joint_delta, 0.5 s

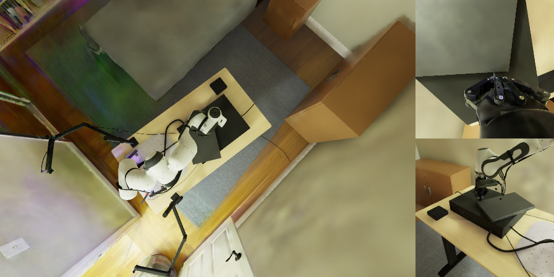R joints 147 45 40 -92 -31 128 44, -11 702 27, -5 5 -100, -90 44 7, 0. Camera 194 489 1452, -8 6 -99, 60 80 0

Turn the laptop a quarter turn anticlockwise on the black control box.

R463443522473533475472499
